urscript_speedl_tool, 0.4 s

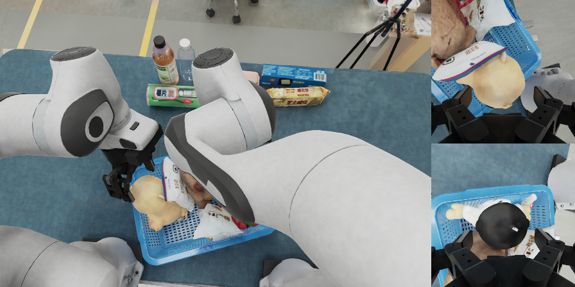R 55 729 190, 18 93 -33, 14 -36 -92, 85. L -172 695 145, 15 88 -44, -36 -37 -86, 85. Camera 906, 0 94 33, 100 0 0

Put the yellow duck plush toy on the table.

speedl(in_tool([-0.001, 0.001, 0.036, 0.00, 0.00, 0.00]), a=5) # right
rq_move(0) # right
speedl(in_tool([-0.001, -0.001, 0.028, 0.00, 0.00, 0.00]), a=5) # left
rq_move(0) # left
